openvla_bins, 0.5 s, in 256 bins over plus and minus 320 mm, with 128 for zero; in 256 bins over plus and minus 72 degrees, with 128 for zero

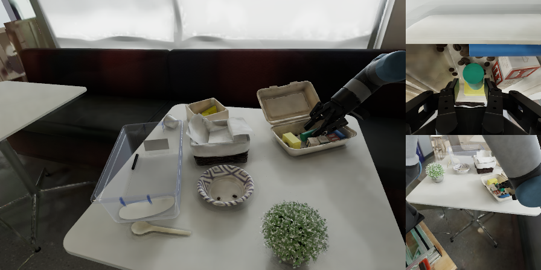R 370 -20 833, -69 68 24, 23 52 -82, 38. Camera 517, -8 -83 -55

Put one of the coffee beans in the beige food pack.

102 127 106 125 149 125 112
